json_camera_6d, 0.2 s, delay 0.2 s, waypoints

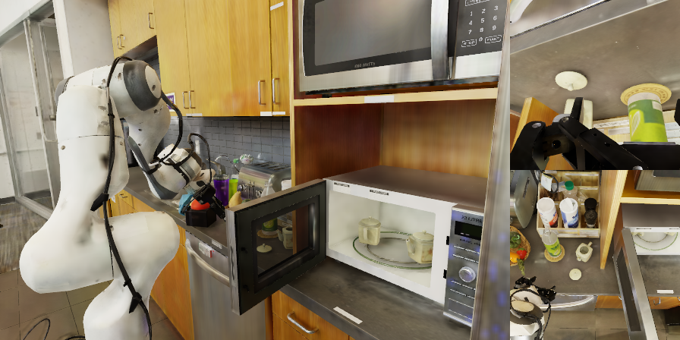R -92 182 1189, 64 72 26, -21 -16 96, 86. Camera 504, -4 -98 -19
{"arm": {"position": [-0.092, 0.182, 1.189], "rotation": [-0.736, 0.675, -0.050, -0.210, -0.159, 0.965], "gripper": 0.086}}

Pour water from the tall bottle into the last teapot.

{"arm": {"position": [-0.082, 0.156, 1.206], "rotation": [-0.439, 0.898, -0.025, -0.374, -0.158, 0.914], "gripper": 0.086}}
